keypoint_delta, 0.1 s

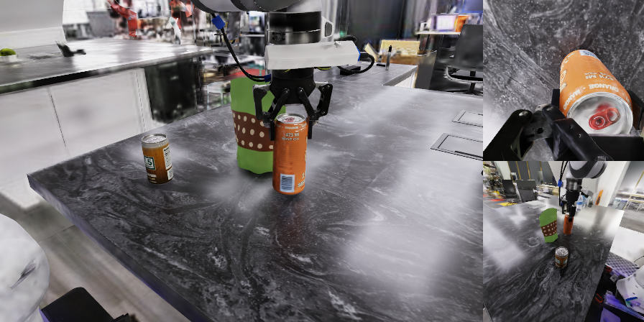R 86 243 594, 0 100 1, -100 0 -7, 67. Camera 372, -2 45 89, 100 3 0

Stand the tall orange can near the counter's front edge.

R500467501462499496542500501
